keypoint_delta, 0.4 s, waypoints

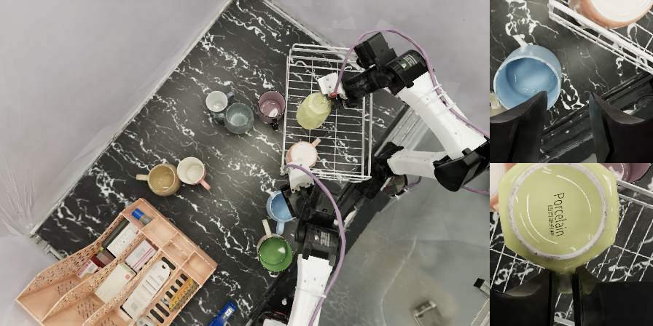R 238 869 284, -66 73 -18, -28 -1 96, 14. L 156 891 32, -9 84 54, 92 -14 38, 39. Camera 1057, 0 99 13, 100 0 0

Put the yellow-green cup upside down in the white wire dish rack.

R496514500500503512508505488 L499516493498511488490505484
